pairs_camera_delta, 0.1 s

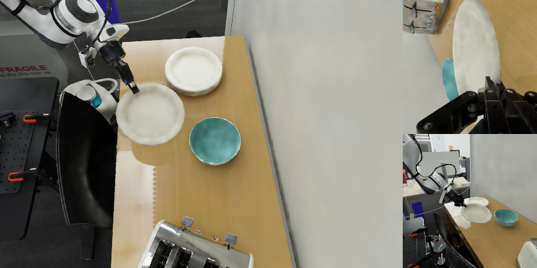R -226 -150 978, 50 86 13, -30 3 95, 6. Camera 930, 1 -46 -89

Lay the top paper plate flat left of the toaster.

position x=-7 y=+30 z=+24 rotation rx=+0.8 ry=+0.6 rz=+0.9 grip=-6
